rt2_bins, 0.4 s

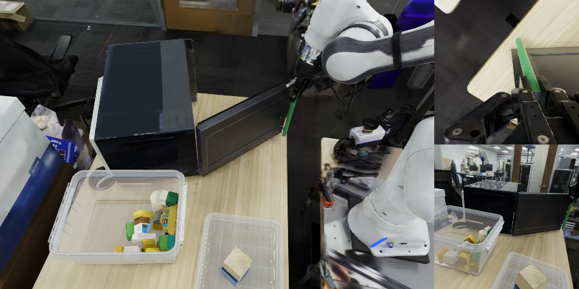R 279 -282 224, 9 -10 -99, 74 68 0, 16. Camera 396 413 849, 11 -59 -80, -98 -18 0

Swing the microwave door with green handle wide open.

0 110 164 129 128 129 98 255
